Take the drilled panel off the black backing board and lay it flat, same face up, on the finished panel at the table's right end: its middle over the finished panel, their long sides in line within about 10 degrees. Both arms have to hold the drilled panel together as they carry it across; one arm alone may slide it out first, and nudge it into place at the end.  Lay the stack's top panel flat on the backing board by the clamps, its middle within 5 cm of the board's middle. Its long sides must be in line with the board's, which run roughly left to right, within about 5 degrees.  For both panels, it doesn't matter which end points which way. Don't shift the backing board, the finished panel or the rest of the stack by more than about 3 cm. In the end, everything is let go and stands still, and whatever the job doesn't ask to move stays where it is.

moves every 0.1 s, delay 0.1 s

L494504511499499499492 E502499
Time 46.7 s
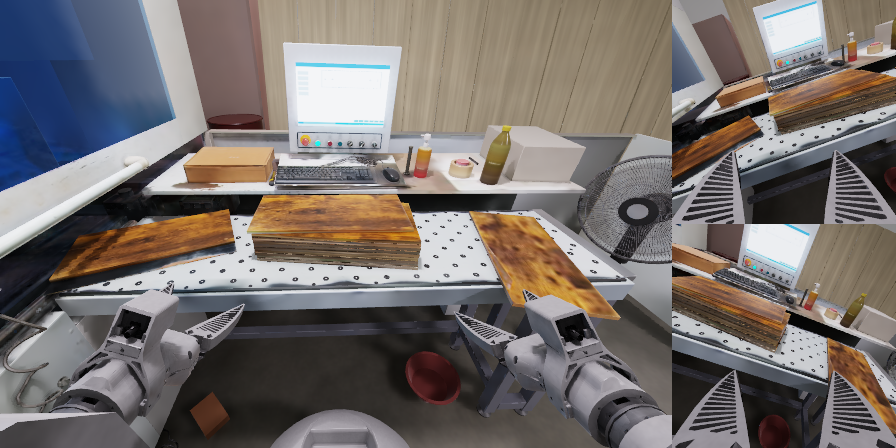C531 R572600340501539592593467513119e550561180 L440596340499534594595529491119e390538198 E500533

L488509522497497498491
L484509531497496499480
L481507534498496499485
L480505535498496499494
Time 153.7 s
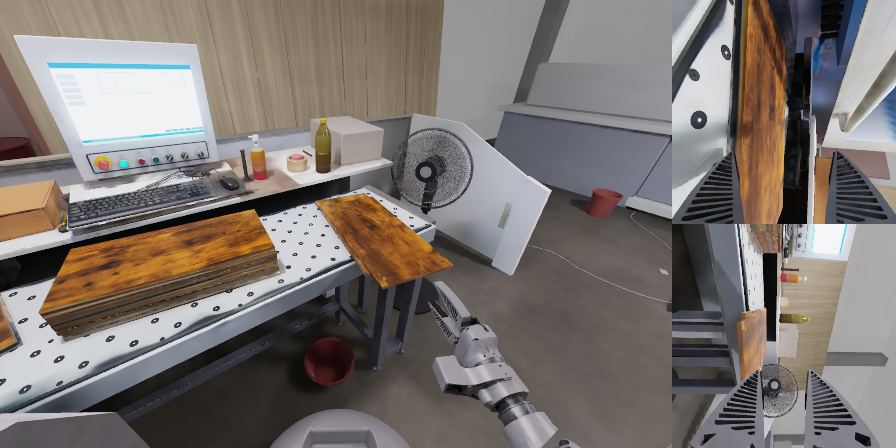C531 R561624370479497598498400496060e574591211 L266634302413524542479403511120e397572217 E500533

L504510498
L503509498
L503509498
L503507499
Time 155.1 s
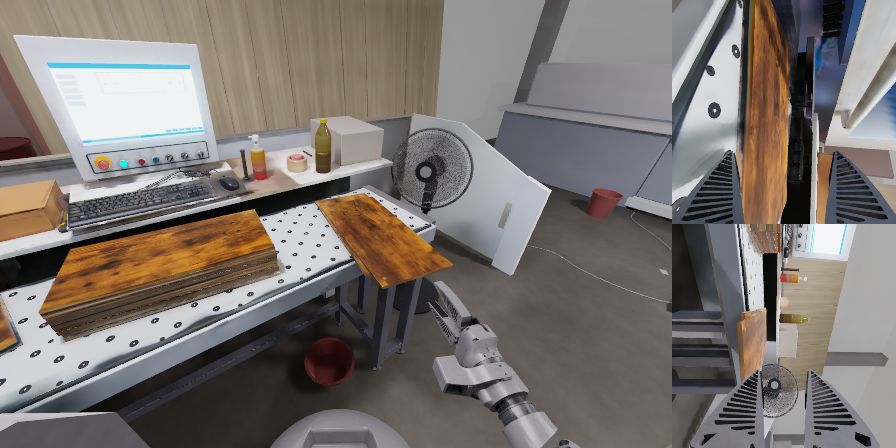C531 R561624370479497598498400496060e574591211 L274633303413526542477403512120e400572212 E500533

L528493497
L516497497
L513497498
L514496499
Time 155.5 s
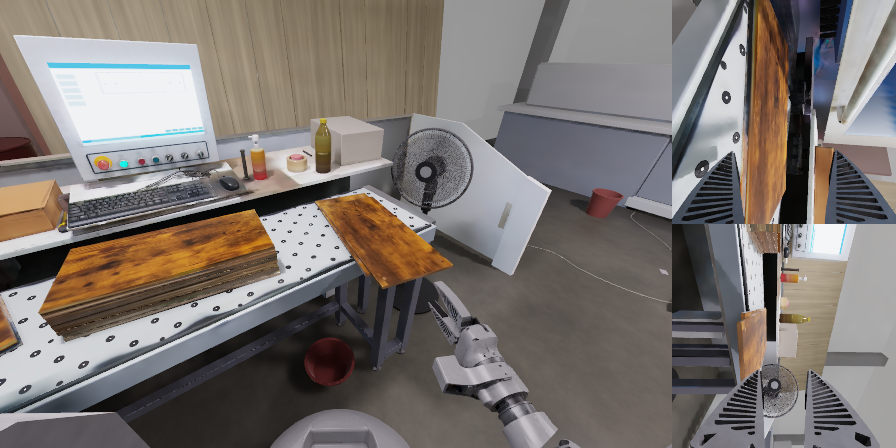C531 R561624370479497598498400496060e574591211 L282631302413526542477403512120e404573206 E500533

L514496499
L511497498
L509498499
L508498499
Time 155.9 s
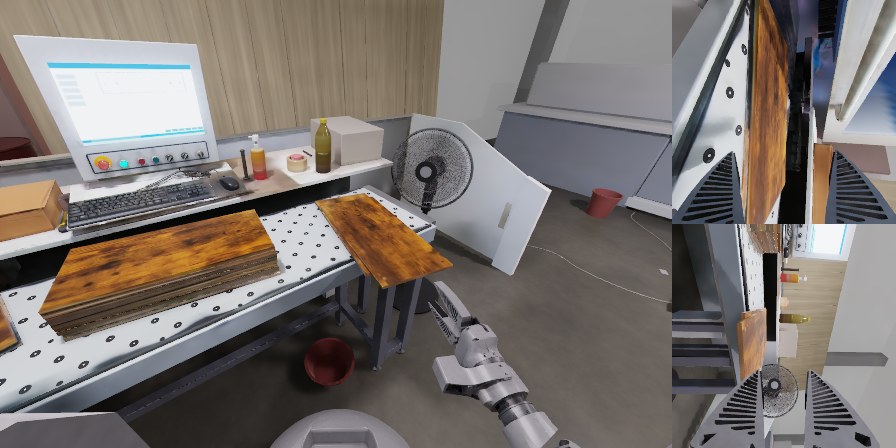C531 R561624370479497598498400496060e574591211 L287629302413526542477403512120e406573204 E500533

L506498499
L506498499
L506499500
L505499500
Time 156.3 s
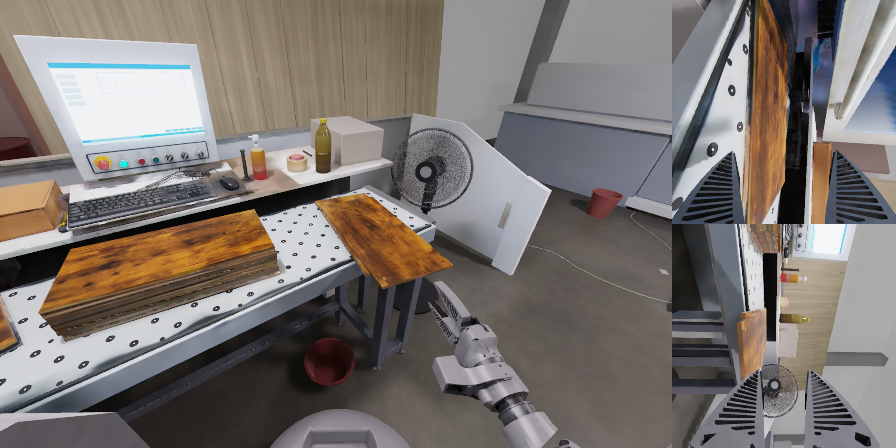C531 R561624370479497598498400496060e574591211 L289628302413526542477403512120e407573203 E500533

L504499499
L503499499e505503498
Le504503499
hold
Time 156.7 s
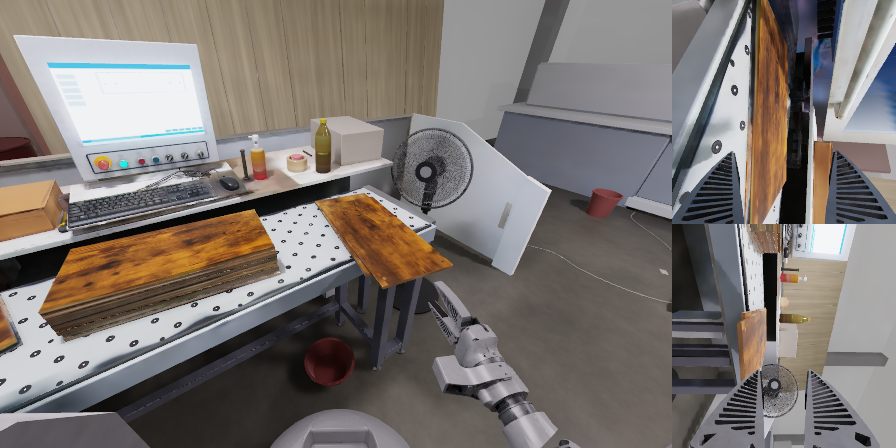C531 R561624370479497598498400496060e574591211 L290629302413526542477404513120e408573202 E500533

L499497502
L499497502
L499497502
L499498501
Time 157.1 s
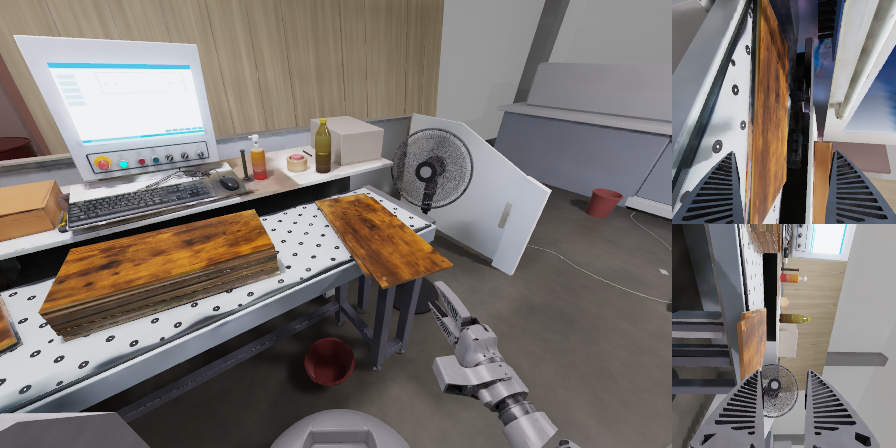C531 R561624370479497598498400496060e574591211 L290629302413526542477403513120e409574202 E500533

hold
hold
hold
hold
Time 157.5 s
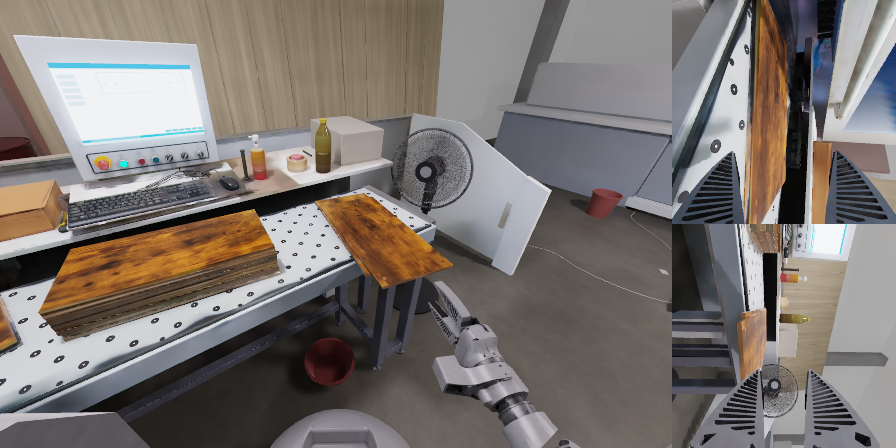C531 R561624370479497598498400496060e574591211 L290628302413526542477403512120e409574202 E500533

hold
hold
hold
hold
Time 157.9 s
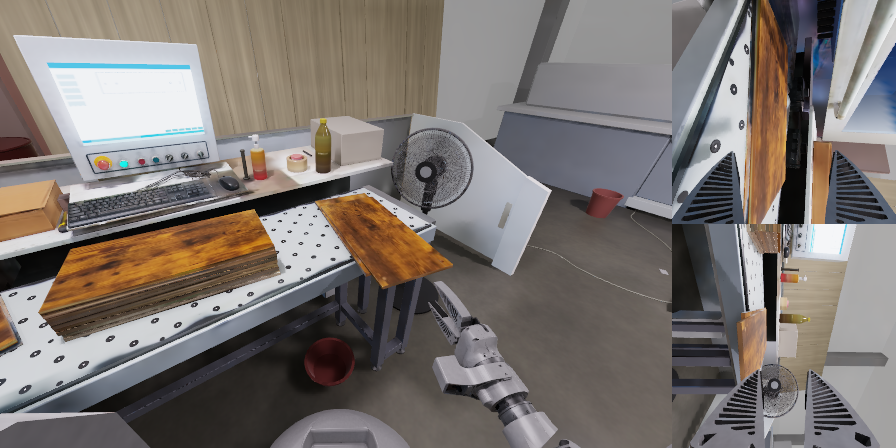C531 R561624370479497598498400496060e574591211 L290628302413526542477403512120e409574202 E500533

hold
hold
hold
hold
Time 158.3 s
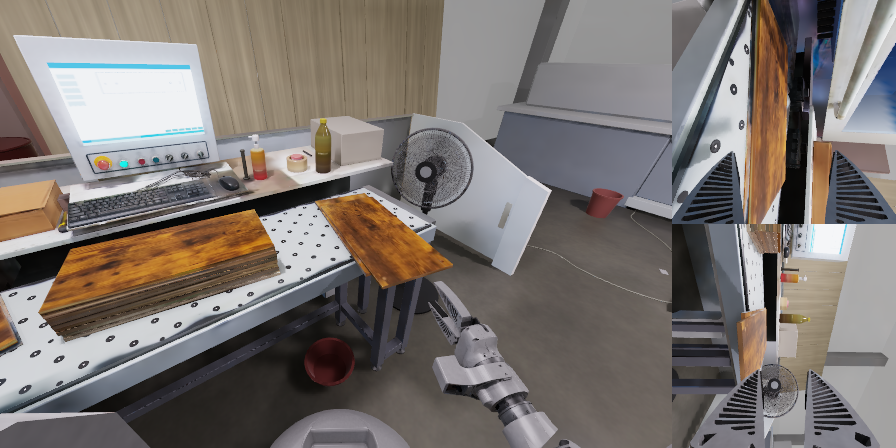C531 R561624370479497598498400496060e574591211 L290628302413526542477403512120e409574202 E500533

hold
hold
hold
hold
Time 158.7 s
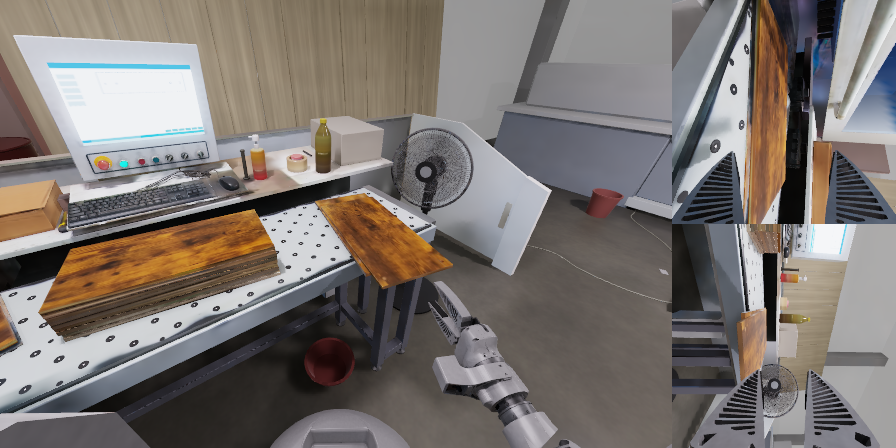C531 R561624370479497598498400496060e574591211 L290628302413526542477403512120e409574202 E500533

done
